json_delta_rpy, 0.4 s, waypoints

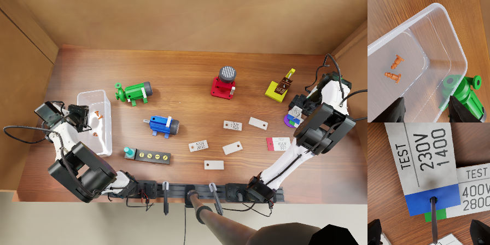R 352 -483 74, -1 3 -100, -60 -80 -1, 79. L 302 469 143, 69 7 -73, 70 -32 63, 37. Camera -37 23 930, 36 2 -93, 4 -100 -1

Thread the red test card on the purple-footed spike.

{"right": {"position": {"x": -80.6, "y": 47.2, "z": 1.3}, "rotation": {"roll": -0.9, "pitch": -0.4, "yaw": -33.2}, "grip": 0.84}, "left": {"position": {"x": 0.0, "y": -0.1, "z": 0.0}, "grip": 0.40}}
